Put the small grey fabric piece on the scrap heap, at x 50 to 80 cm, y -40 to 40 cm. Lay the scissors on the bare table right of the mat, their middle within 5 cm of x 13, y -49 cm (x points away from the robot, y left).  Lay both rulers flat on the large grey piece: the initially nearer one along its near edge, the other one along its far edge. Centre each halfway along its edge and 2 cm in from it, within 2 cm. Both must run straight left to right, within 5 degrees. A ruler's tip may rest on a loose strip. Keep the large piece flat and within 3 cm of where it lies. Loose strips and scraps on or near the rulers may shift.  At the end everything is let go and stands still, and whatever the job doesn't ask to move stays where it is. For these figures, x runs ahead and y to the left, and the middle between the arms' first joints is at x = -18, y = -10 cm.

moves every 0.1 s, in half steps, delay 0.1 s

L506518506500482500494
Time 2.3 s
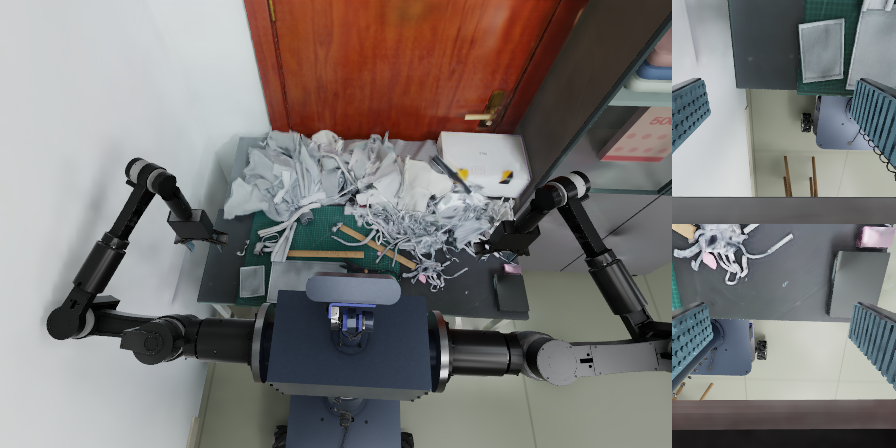C561 R615772366499600500600501498086 L397774376500600499600500497086

R500498504 L514536507500464500494
R500496504 L521558511500446500487
R500498504 L527574515500430500491
L529580519500428500485
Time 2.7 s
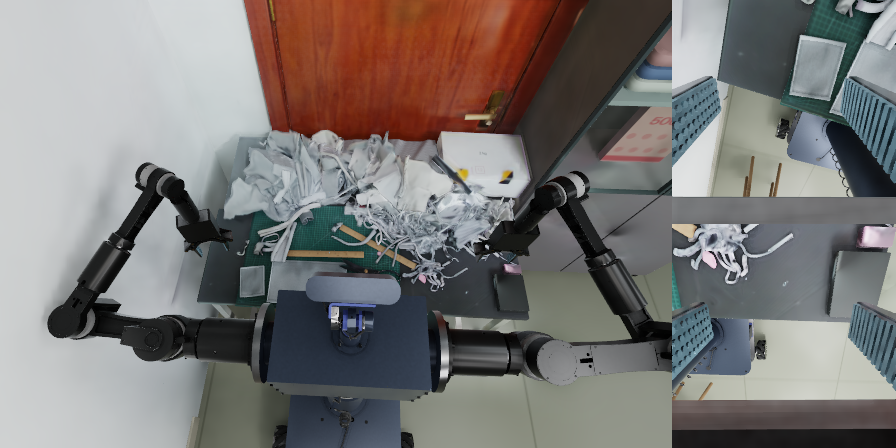C561 R615772366499600500600501498086 L400783379500600499595500533073

L529580519500428500492
L529580517500428500486
L531582517500428500492
L531580515500426500486
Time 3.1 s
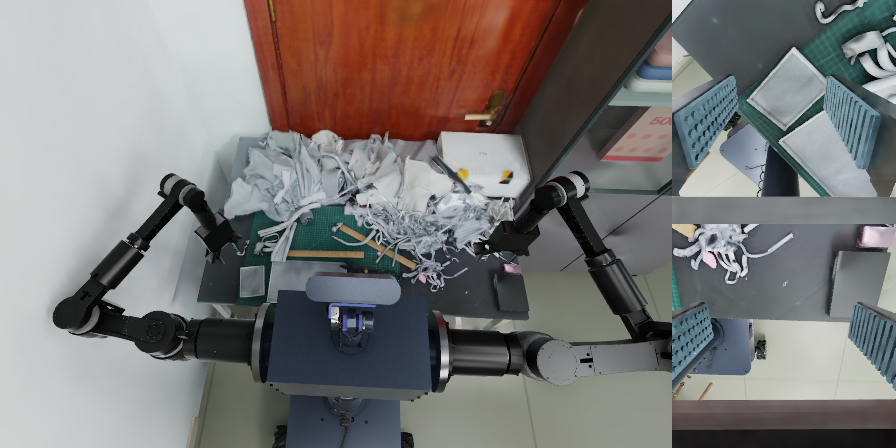C561 R615772366499600500600501498086 L406801383500600500561500579054

L529578517500426500492
L529580517498428500486
L529580517500428500492
L520570509500454500493
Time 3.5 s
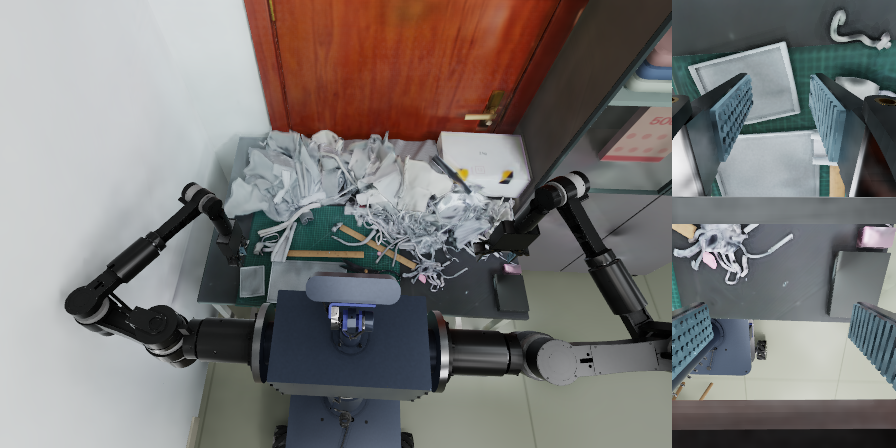C561 R615772366499600500600501498086 L411819388500600500506500600036

L510562502498482500500
L504544500500492500500
L502530496
L500512498
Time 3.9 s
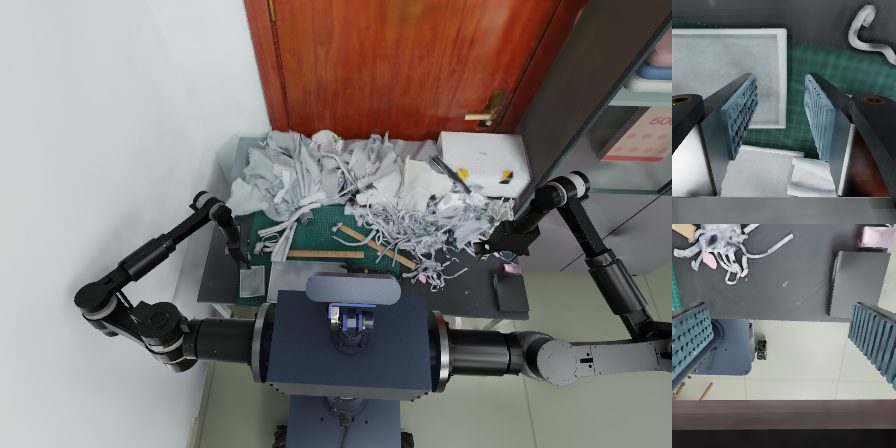C561 R615772366499600500600501498086 L413831389500600500490500600032

hold
hold
hold
L506514498500500500495
L510532498500500500495
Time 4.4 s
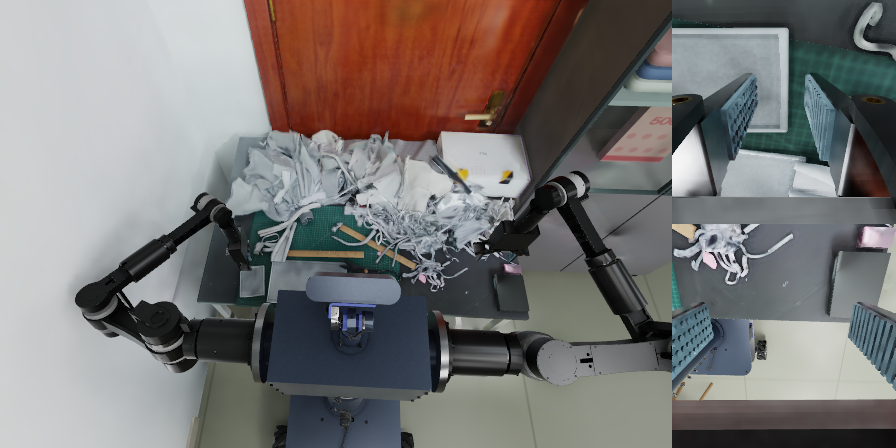C561 R615772366499600500600501498086 L414833389500600501490499600031

L508528498498500500495
L504518498
L502508498500500500495
L500500500500500500495
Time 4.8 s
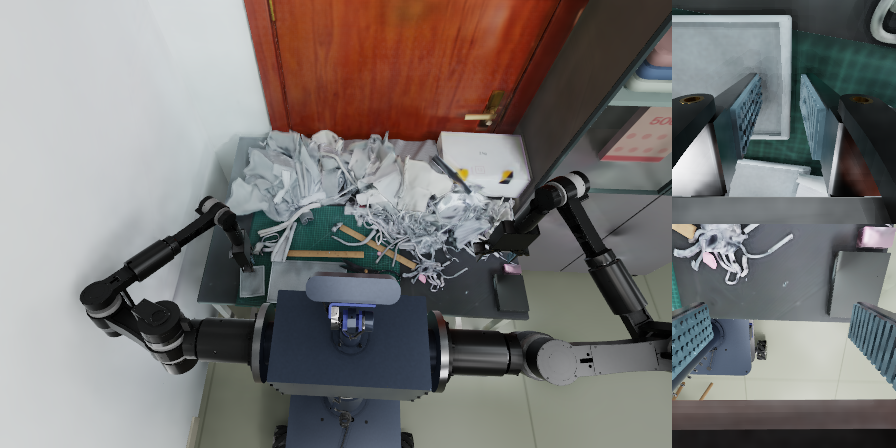C561 R615772366499600500600501498086 L415838389500600500490500600024

L500498500500500500495
L500500500500500500495
L500500500500500500495
L500498500500500500495
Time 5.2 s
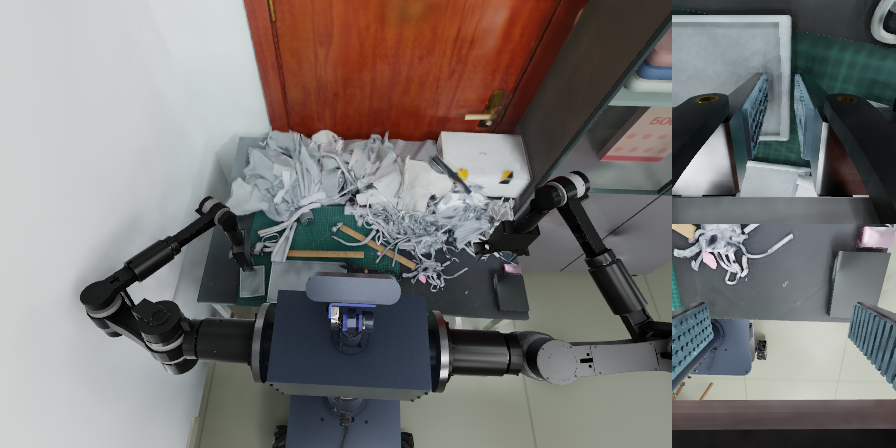C561 R615772366499600500600501498086 L415838389500600500490500600016

L500500500500500500495
L500500500500500500495
L500500498500500500495
L500500500500500500495
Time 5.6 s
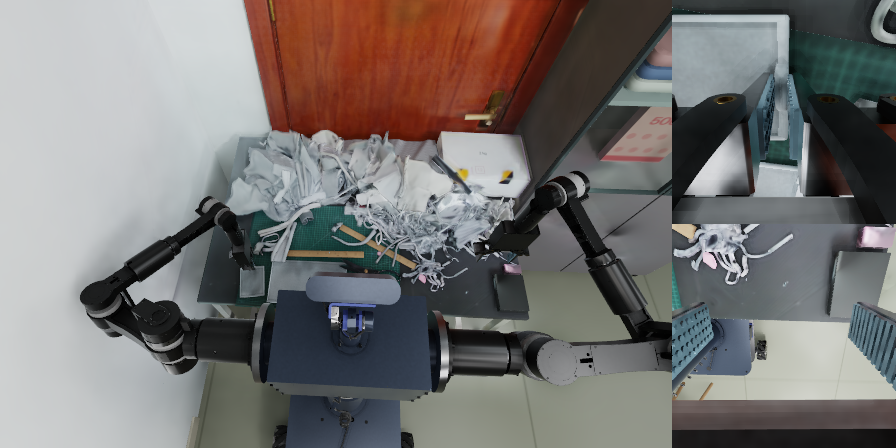C561 R615772366499600500600501498086 L415838389500600500490500600008

L500500500500500500495
L500500500500500500495
L500500500500500500508
L500480500
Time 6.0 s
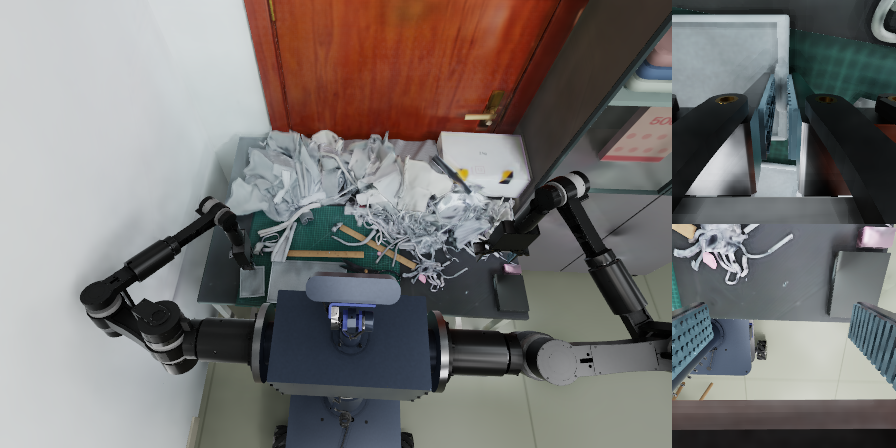C561 R615772366499600500600501498086 L415838389500600500490500600007

L500462500
L500444502
L500432506
L500444506
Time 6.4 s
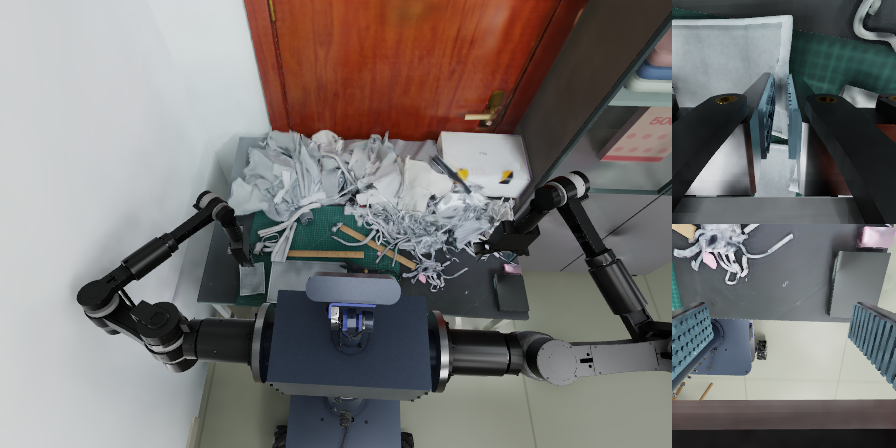C561 R615772366499600500600501498086 L415827389500600500491500600008

L500458504
L500478502
L500494500
hold
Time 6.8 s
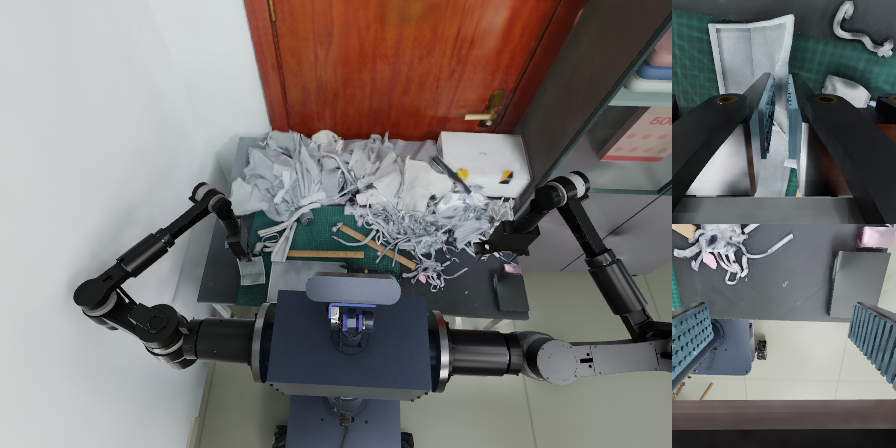C561 R615772366499600500600501498086 L415821390500600500490500600008

hold
hold
hold
hold
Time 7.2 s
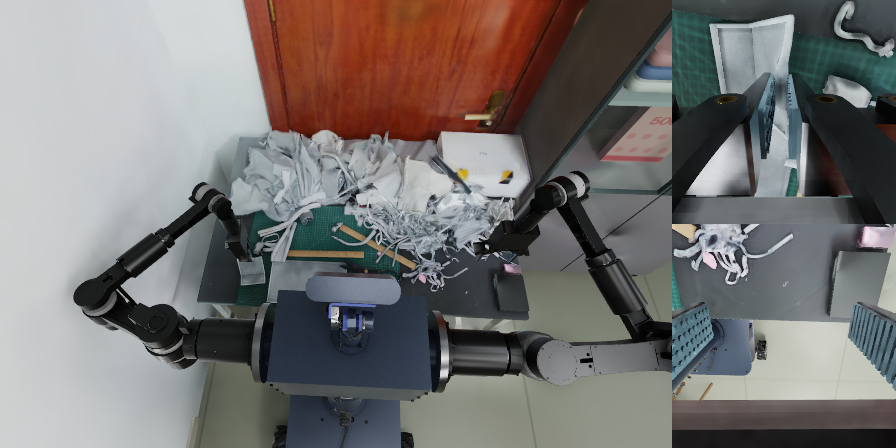C561 R615772366499600500600501498086 L415821390500600500490500600008

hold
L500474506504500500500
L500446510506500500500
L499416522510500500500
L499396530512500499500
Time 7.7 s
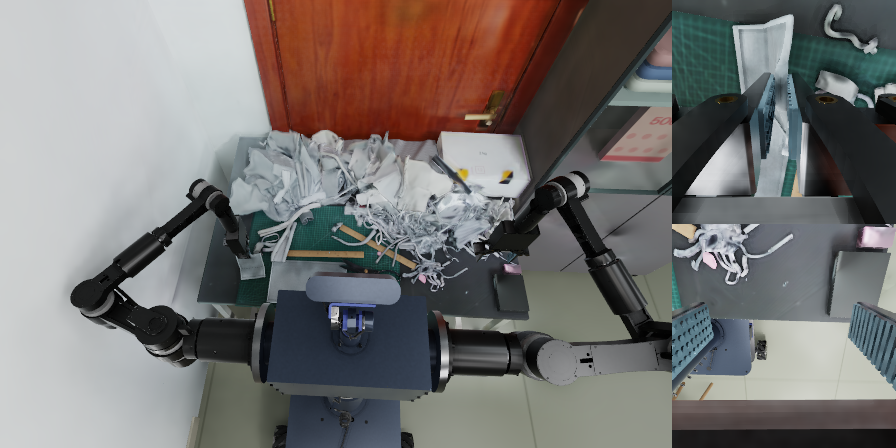C561 R615772366499600500600501498086 L415813391500600503491497600007

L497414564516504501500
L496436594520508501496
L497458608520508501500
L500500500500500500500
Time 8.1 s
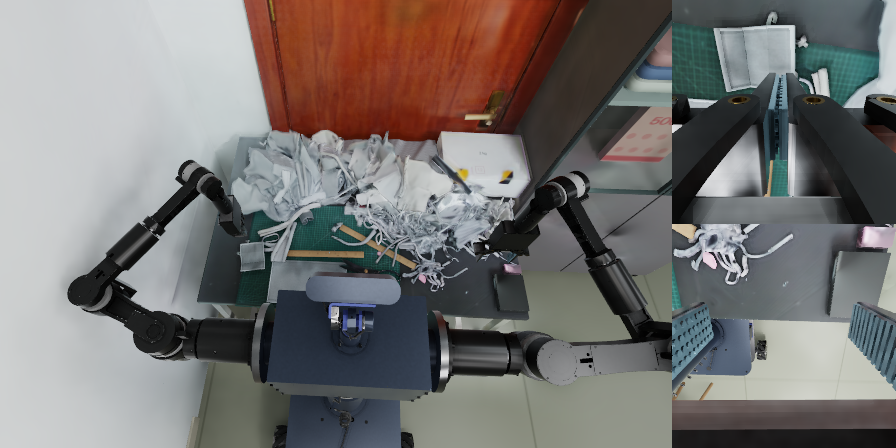C561 R615772366499600500600501498086 L414795409500599517495483598000

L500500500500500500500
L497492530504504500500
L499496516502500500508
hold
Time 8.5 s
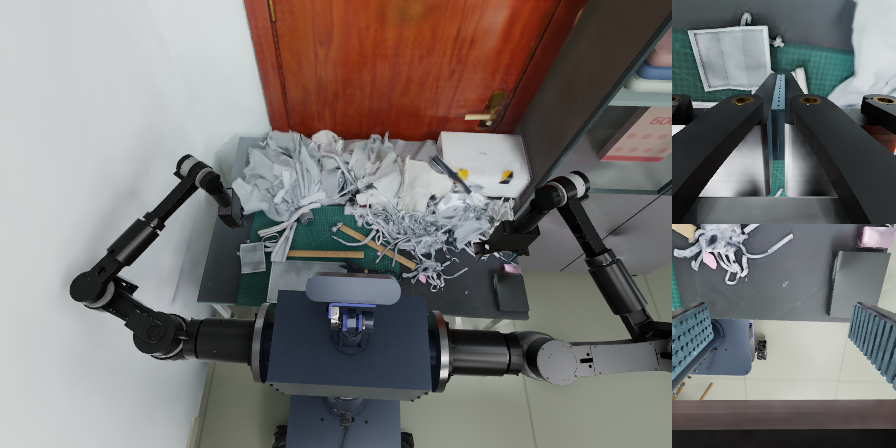C561 R615772366499600500600501498086 L414795410500598518495482598000

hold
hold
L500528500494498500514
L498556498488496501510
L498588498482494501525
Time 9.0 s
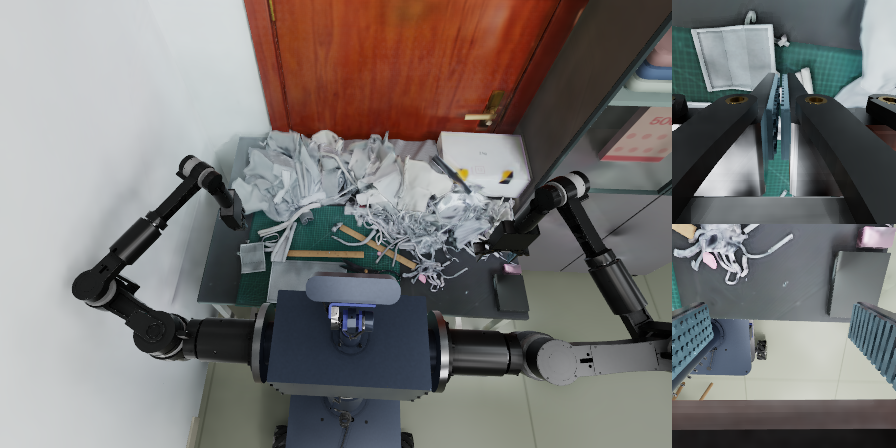C561 R615772366499600500600501498086 L414799410500599514494486599006

L498612500478494499518
L500602498484496499518
L500580498490496500508
L500556498
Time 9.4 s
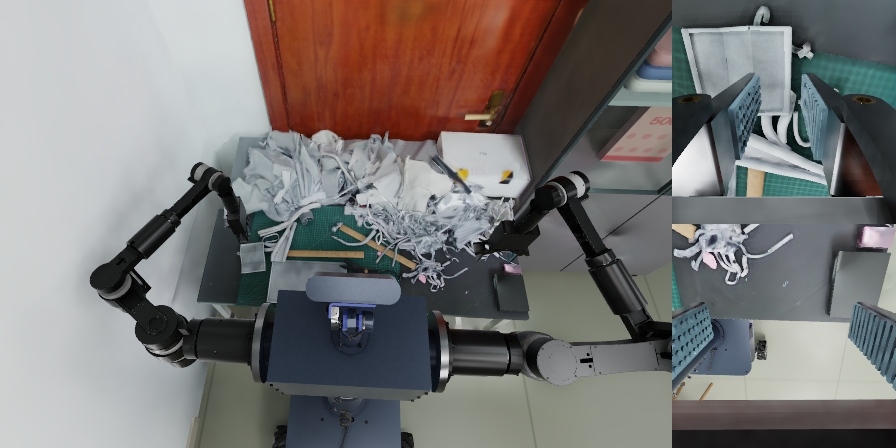C561 R615772366499600500600501498086 L413822410500600501489499599030

L502538498
L500518500
hold
hold
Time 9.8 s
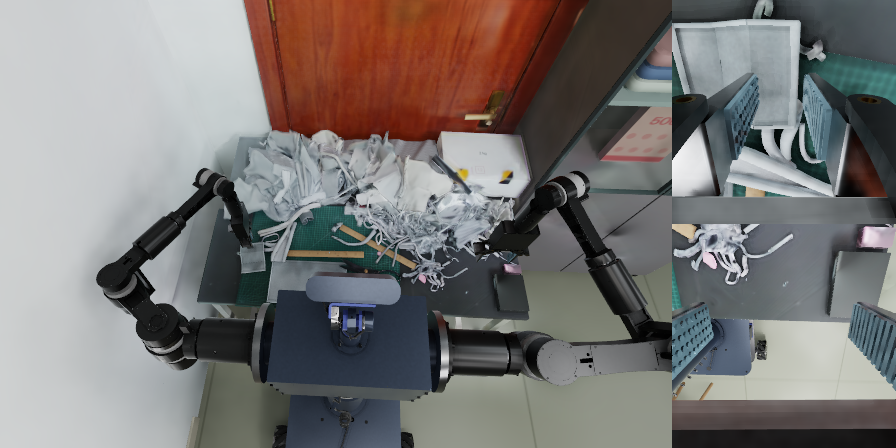C561 R615772366499600500600501498086 L413827409500600500489500599030

hold
L502512504
L500524508
L500526506500500500495
L502522506500500500495
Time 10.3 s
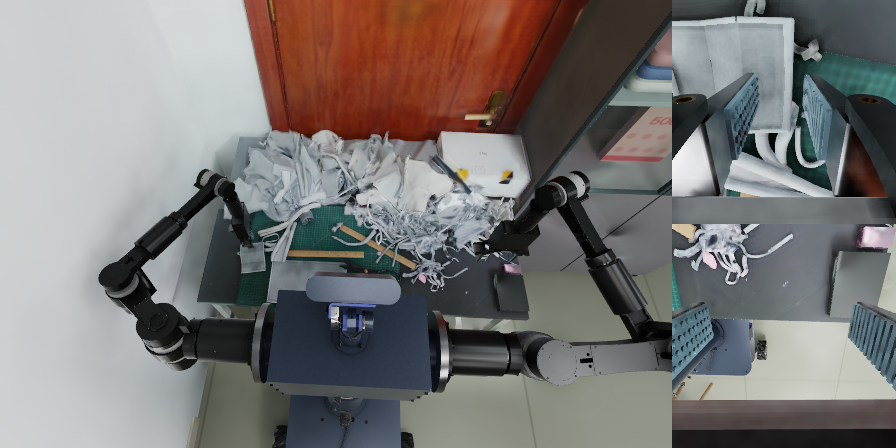C561 R615772366499600500600501498086 L413830411500600500489500599030

L502516502
L500512500
L500506500500500500495
L500502500500500500495
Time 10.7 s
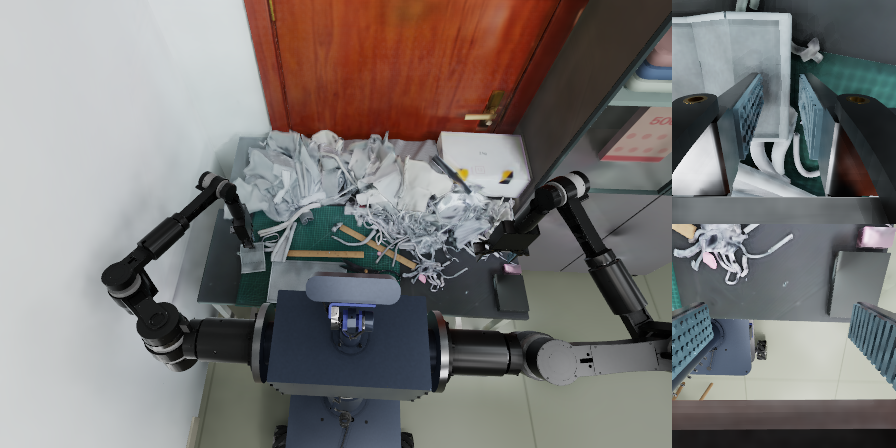C561 R615772366499600500600501498086 L414833411500600500489500599024

L500502500500500500495
L500500500500500500495
L500500500500500500495
L500500500500500500495
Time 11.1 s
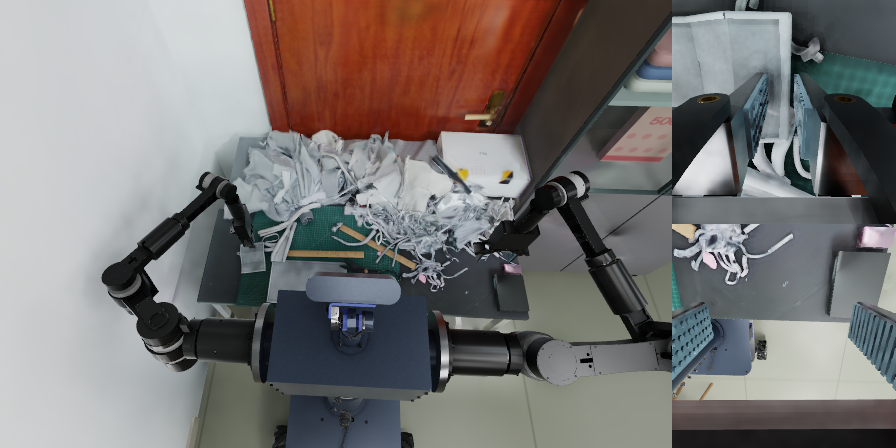C561 R615772366499600500600501498086 L414833411500600500489500599015

L500500500500500500495
L500500500500500500495
L500500500500500500495
L500500500500500500495
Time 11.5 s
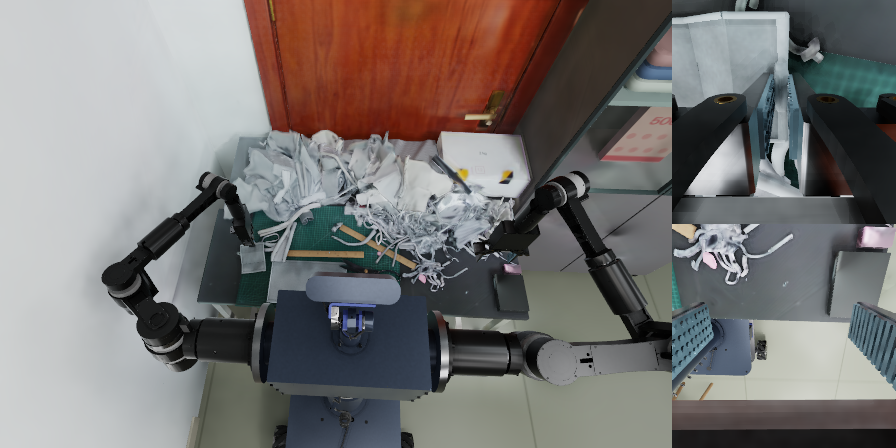C561 R615772366499600500600501498086 L414833411500600500489500599008

L500500500500500500495
L500500500500500500495
L500484498502500500508
L500468498
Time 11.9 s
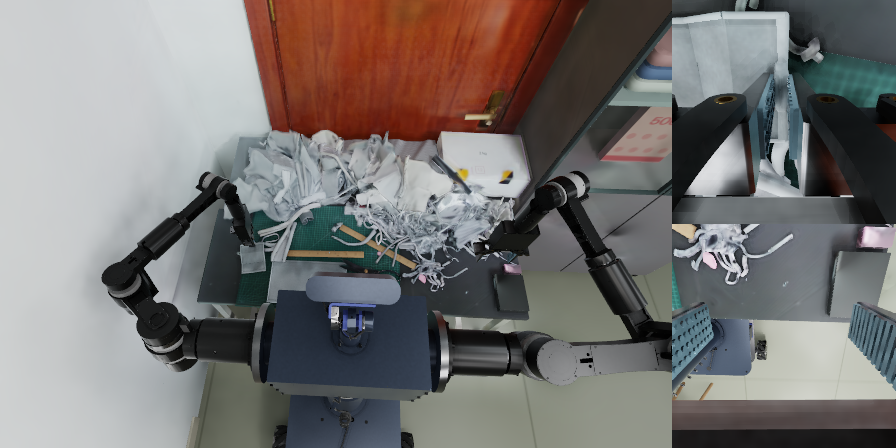C561 R615772366499600500600501498086 L414833411500600501490499599008

L502454490518500499500
L501446480534500498500
L499454478530502499500
L495464486522500499500
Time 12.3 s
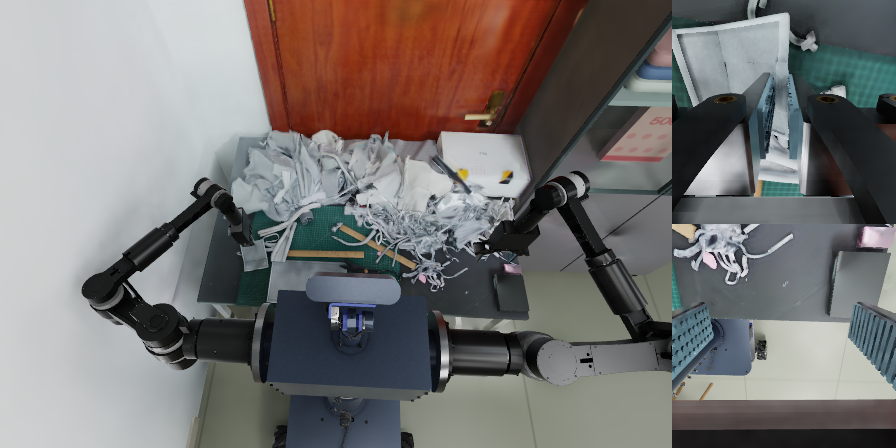C561 R615772366499600500600501498086 L415823408501599516490485598008

L496480494510500500500
L498496496
hold
hold
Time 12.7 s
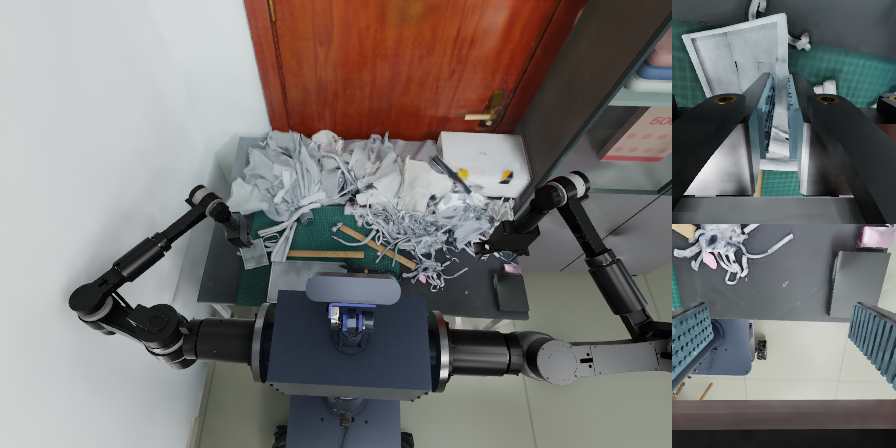C561 R615772366499600500600501498086 L415820407501597522490478597008

hold
L500474498508500500500
L500448496514500499500
L498430502516502501500
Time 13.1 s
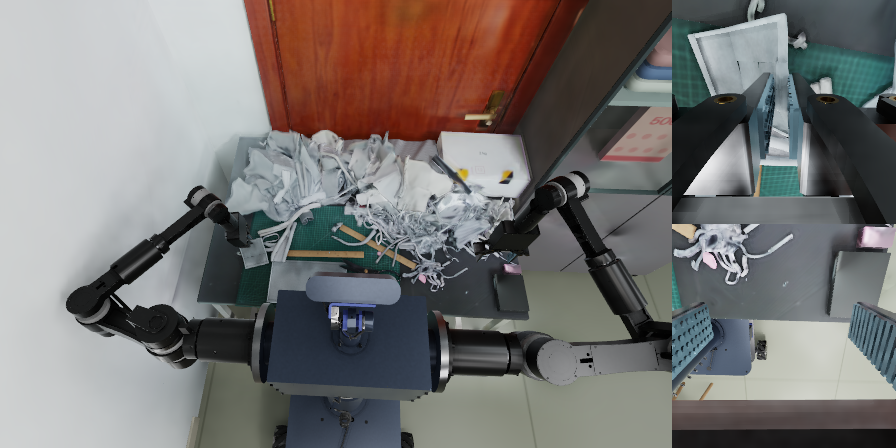C561 R615772366499600500600501498086 L415814406501596527490473596008

L496418510518502501500
L497422530518504499500
L496432550516504501500
L499456574512504501500
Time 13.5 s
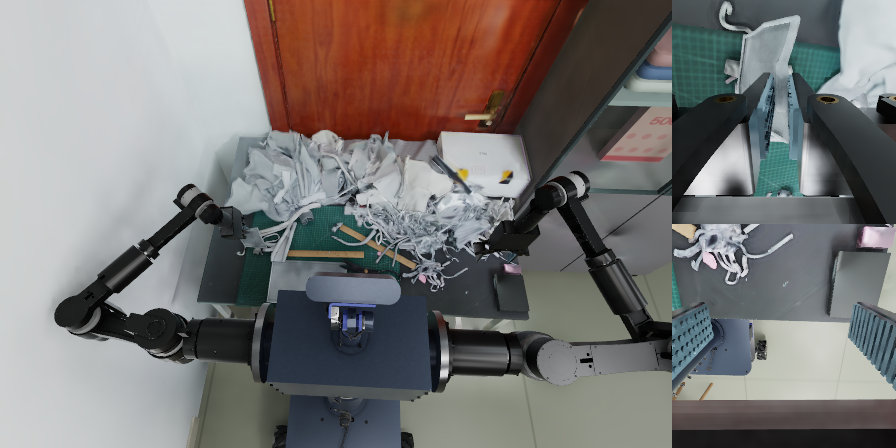C561 R615772366499600500600501498086 L414800411501592538492462592008

L500476596510506504500
L501484604512506503500
L503486604512508501500
L503490604510508502500
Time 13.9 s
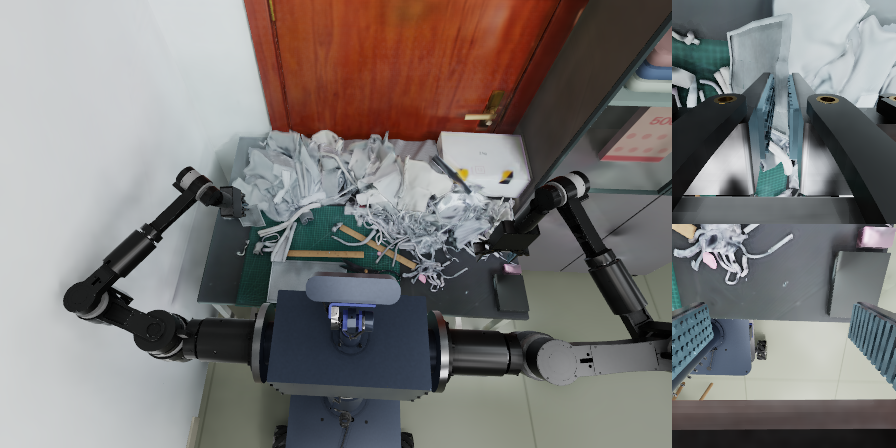C561 R615772366499600500600501498086 L413793434502588547498453588008

L503496602508506504500
L505504604506504504500
L505510604502504502500
L507516600
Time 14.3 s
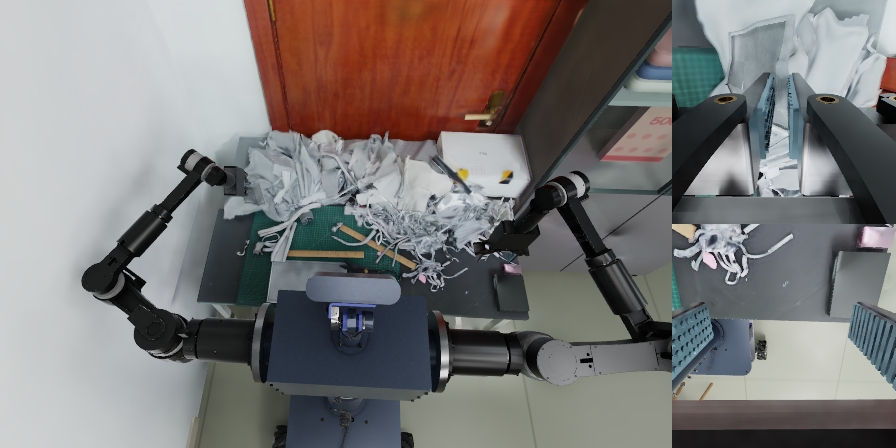C561 R615772366499600500600501498086 L413794457501586551503449586008

L509522598502502500500
L508530592
L510536584
L509540572
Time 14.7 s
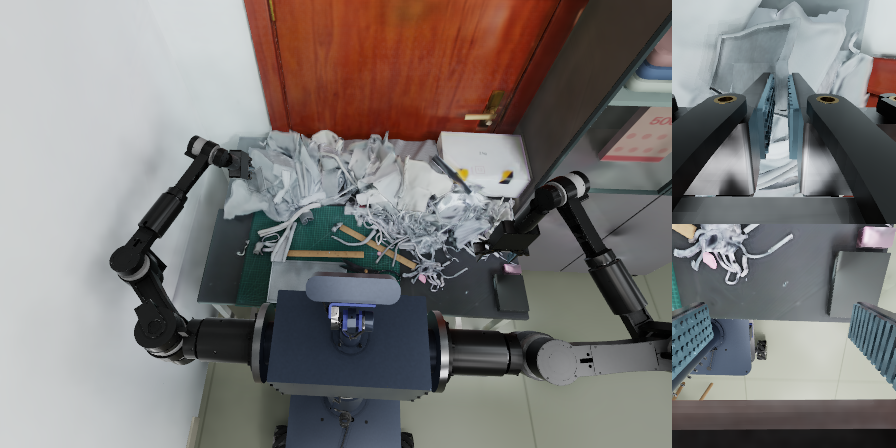C561 R615772366499600500600501498086 L413799475502585552504448585008

L511544562
L508548552
L508550544
L506546536
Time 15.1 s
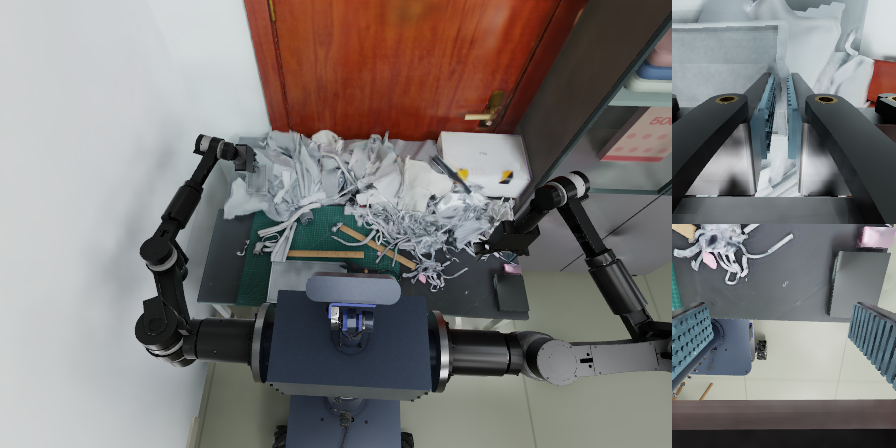C561 R615772366499600500600501498086 L414810489502585552504448585007

L509540528
L507522514500500500523
L502506504500500500523
L500500500500500500517
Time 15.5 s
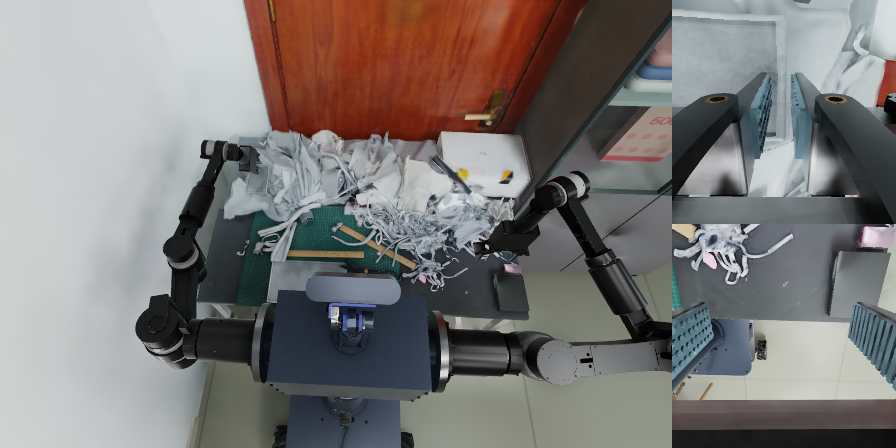C561 R615772366499600500600501498086 L415815492502586552504448586026

hold
hold
hold
hold
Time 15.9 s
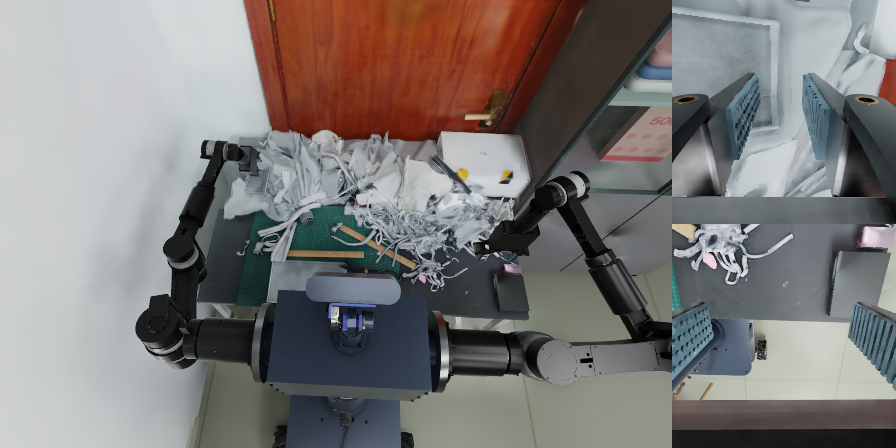C561 R615772366499600500600501498086 L415815492502586552505448586029

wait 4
L502474492
L499450482
L492438452494502500510
L480434423488500501510
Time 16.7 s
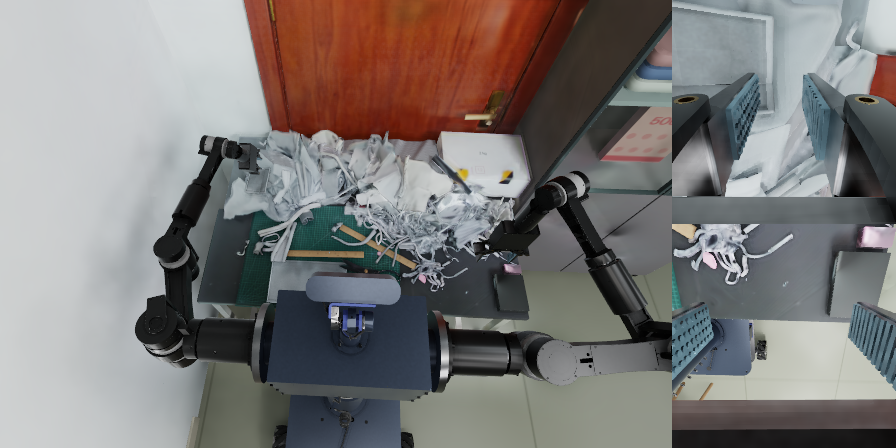C561 R615772366499600500600501498086 L417808489503586551504449586030

L472448405484500503521
L469464393480500503516
L467468391478500501524
L467470391478500501517
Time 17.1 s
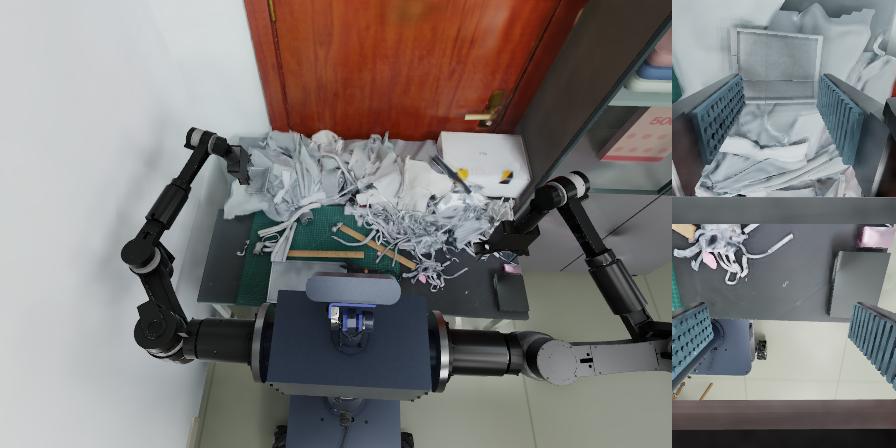C561 R615772366499600500600501498086 L411798465501593537505463593054

L471470393478498501524
L471470395480500501516
L478478423484500501516
L486486449490498500509
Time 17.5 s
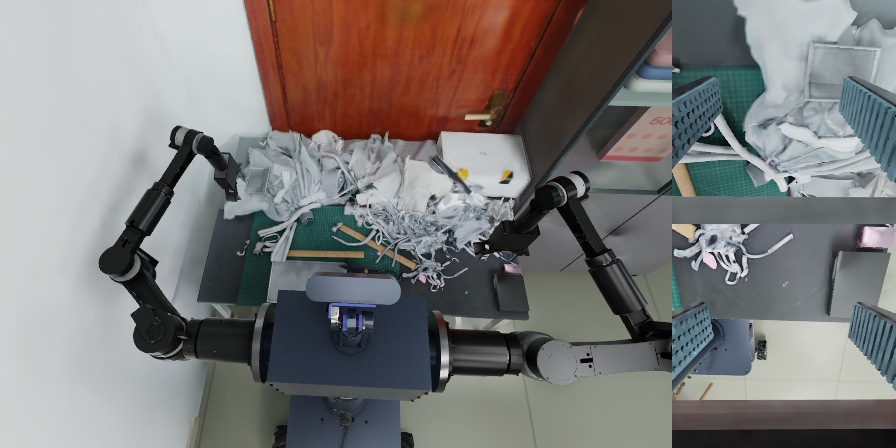C561 R615772366499600500600501498086 L405792444501597523505477597078

L493492472496500500506
L498498492
hold
hold
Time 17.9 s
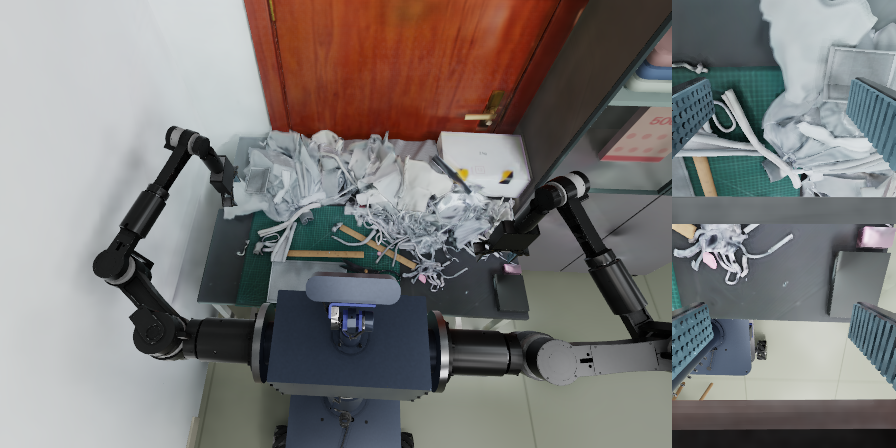C561 R615772366499600500600501498086 L405791440501598521505479598082

hold
R478512503500492500500
R456524508500484500500
R429540513500474500494
R411552518500468500494
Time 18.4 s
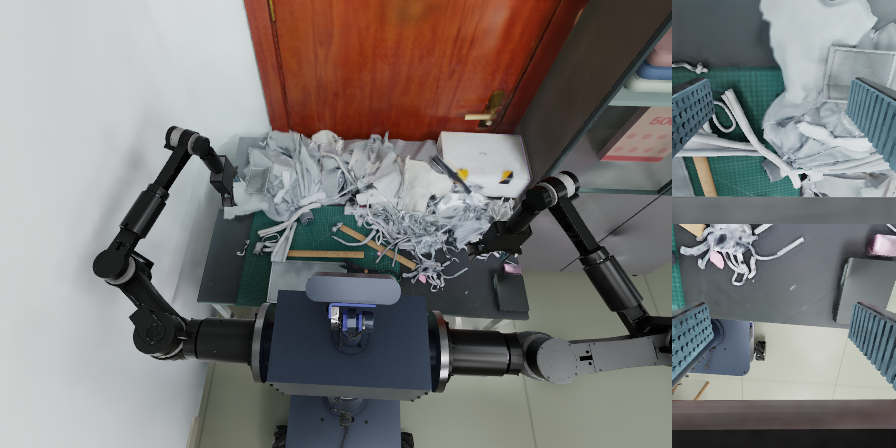C561 R609776368499600500600501505086 L405791440501598521505479598082

R403556519500464498492
R401556519500464498500
R401556517498464500500
R401556517498464500500
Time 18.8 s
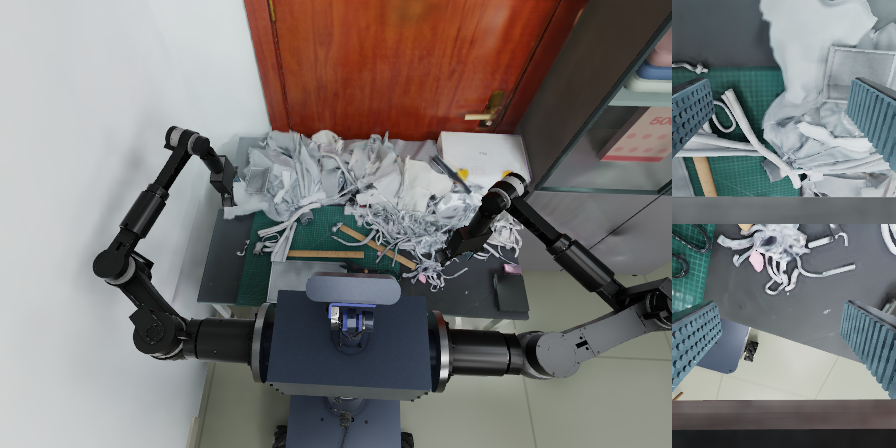C561 R585789372499600500594501534078 L405791440501598521505479598082

R399556517500464498493
R401556517500464498493
R399556519500464500492
R399556517500464500500
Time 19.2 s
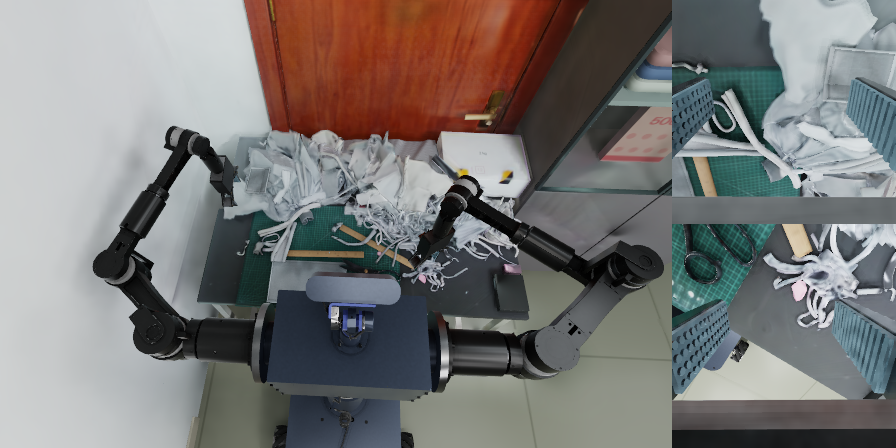C561 R567799376500600500583500555069 L405791440501598521505479598082

R399556515500464500495
R399556515500466500500
R401556519500466498494
R401556517500464498500
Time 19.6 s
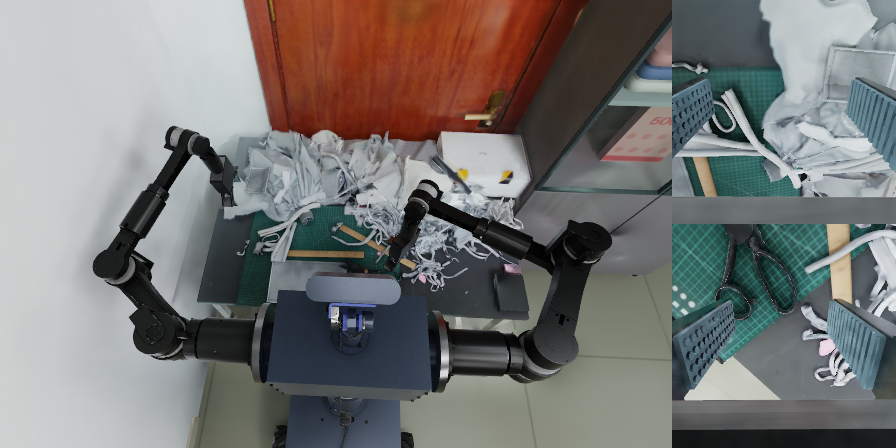C561 R546811380500600500566500575063 L405791440501598521505479598082

R401556517500466500495
R399554515498466500500
R432554509498478500500
R464554502500490500500
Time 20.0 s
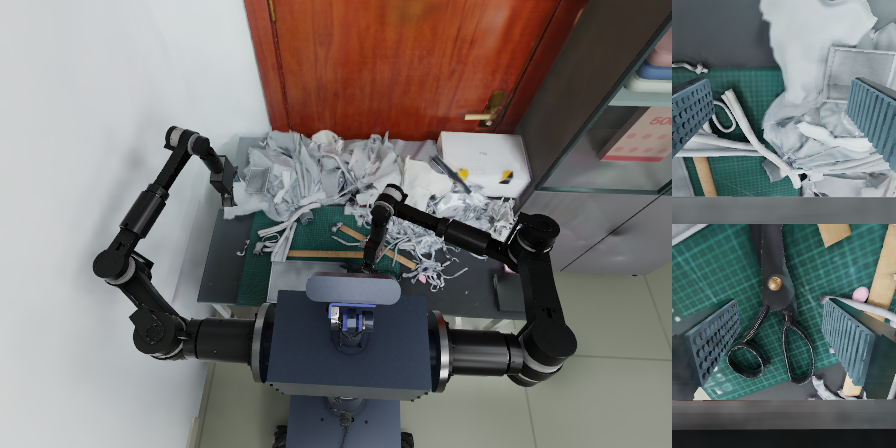C561 R524825384500600499544501590057 L405791440501598521505479598082

R486544499
R498532498
R500516500
hold
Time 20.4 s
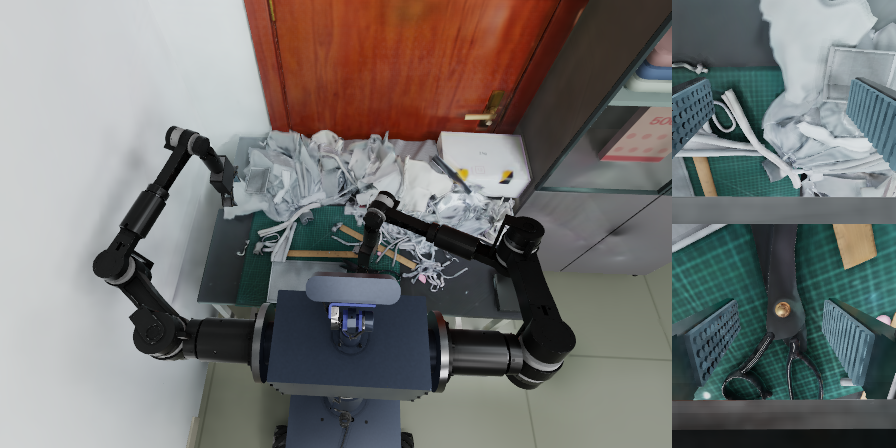C561 R523831384501600499543500590057 L405791440501598521505479598082

hold
hold
R514510495500498500500
R528518493500496500500
R520530495
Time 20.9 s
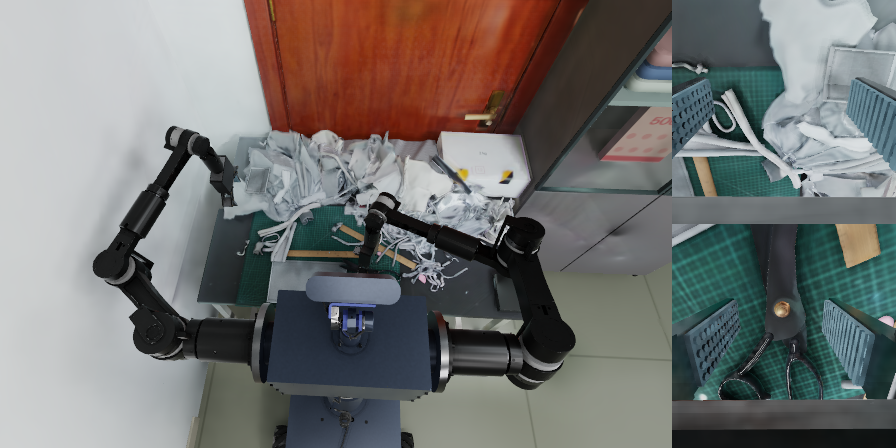C561 R524833384500600499542500591057 L405791440501598521505479598082

R506538500
R500528500
R500518498
R500510498500498500460
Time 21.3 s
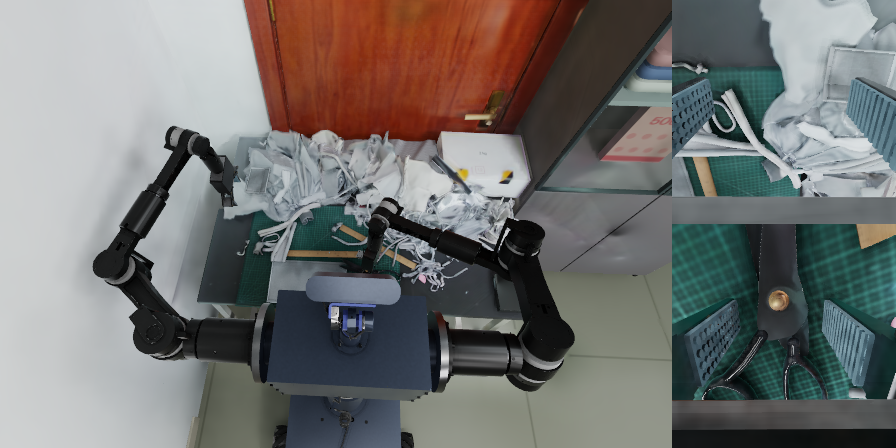C561 R526839383501600499541500591057 L405791440501598521505479598082

R500502500500500500460
R500500500500500500460
R500498498500502500468
R500496500500502500468
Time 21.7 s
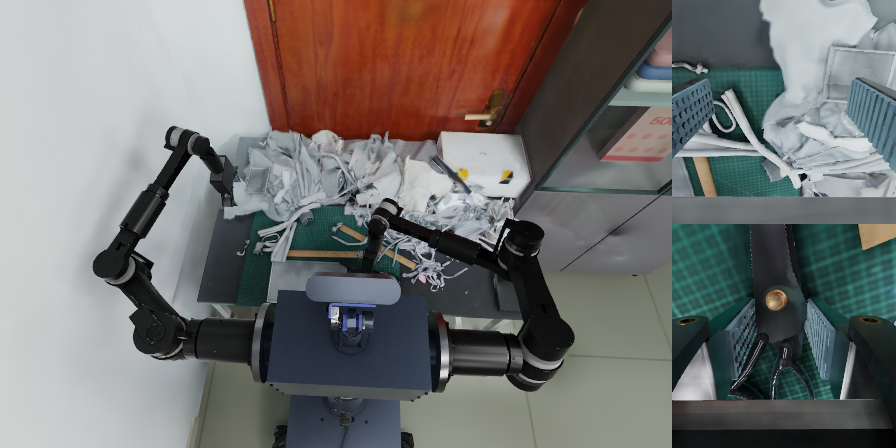C561 R526840384501600500540500591033 L405791440501598521505479598082

R500498502500500500468
R500480500
R500462500
R500460502
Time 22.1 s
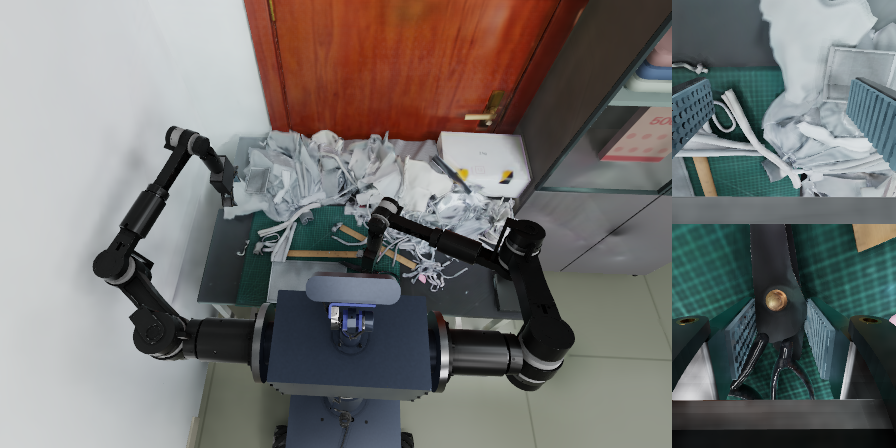C561 R526836384501600500540500591033 L405791440501598521505479598082

R500464502
R500480500
R500494500
hold
